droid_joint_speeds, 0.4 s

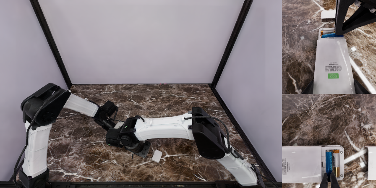R joints 79 137 112 -71 23 103, 174 6 35, 34 -18 -92, -45 -89 1, 4. L joints -33 119 63 -22 55 78, 232 83 19, -36 -75 -55, -90 44 0, 54. Camera -173 2 678, 76 1 -65, 0 -100 0

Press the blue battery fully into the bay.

[0.00, -0.01, -0.02, 0.01, 0.00, 0.01, 0.96, 0.00, 0.00, 0.00, 0.00, 0.00, 0.00, 0.56]
